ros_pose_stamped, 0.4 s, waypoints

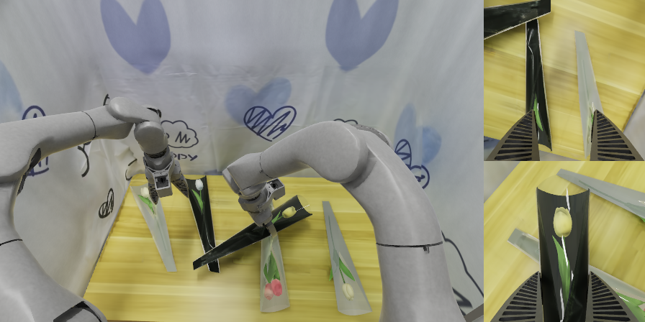R 502 -68 90, 18 -23 -96, -85 -53 -3, 76. L 543 257 179, 12 4 -99, -30 95 0, 94. Camera -51 -7 937, 71 3 -70, 4 -100 -1
right_pose: {position: {x: 0.5021, y: -0.0677, z: 0.0905}, orientation: {x: 0.863, y: -0.482, z: 0.137, w: 0.059}}
right_gripper: {position: 0.0760}
left_pose: {position: {x: 0.5434, y: 0.2566, z: 0.1791}, orientation: {x: -0.150, y: 0.987, z: 0.009, w: 0.064}}
left_gripper: {position: 0.0942}

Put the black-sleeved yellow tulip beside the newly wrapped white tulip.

right_pose: {position: {x: 0.4721, y: -0.1015, z: 0.0895}, orientation: {x: 0.734, y: -0.663, z: 0.119, w: 0.089}}
right_gripper: {position: 0.0744}
left_pose: {position: {x: 0.5433, y: 0.2566, z: 0.1790}, orientation: {x: -0.150, y: 0.987, z: 0.008, w: 0.064}}
left_gripper: {position: 0.0946}
